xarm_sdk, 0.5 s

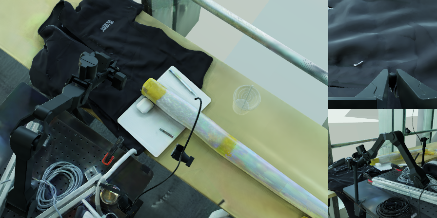R 577 84 51, 83 5 -56, 6 -100 1, 6. Camera 224 -410 1405, 23 17 -96, 59 -81 0
arm.set_servo_cartesian([577.4, 84.2, 51.3, 179.4, -56.0, 4.1])
arm.set_gripper_position(60)

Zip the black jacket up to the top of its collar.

arm.set_servo_cartesian([578.9, 115.2, 52.1, 179.5, -56.1, 6.7])
arm.set_gripper_position(0)
